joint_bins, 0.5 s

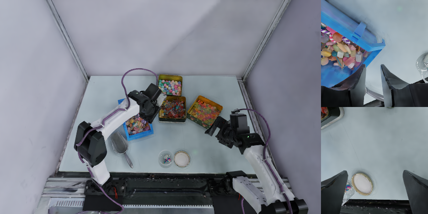R joints 7 50 40 -42 -7 38, 222 -239 135, 59 19 -79, -34 -83 -45, 84. L joints -36 101 89 -58 -4 -1, 305 92 152, 32 -17 -93, -56 -83 -4, 22. Camera -159 30 951, 56 0 -83, 0 -100 0

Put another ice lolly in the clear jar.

128 128 128 128 128 128 255 158 151 157 121 142 173 65
